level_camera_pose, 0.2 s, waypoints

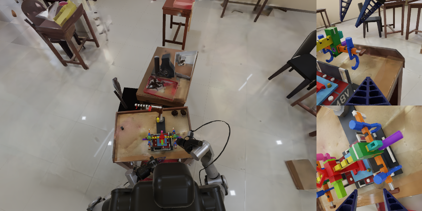R 126 1146 323, -38 81 45, 76 55 -35, 36. L 30 1201 221, 84 9 54, 53 10 -84, 0. Camera 1338, -2 87 50, 100 2 0
R531787331462581545576555465036 L507800305584509554553510416000

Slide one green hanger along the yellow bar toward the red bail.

R532786332457581540567558455036 L507800305584508554553510416000
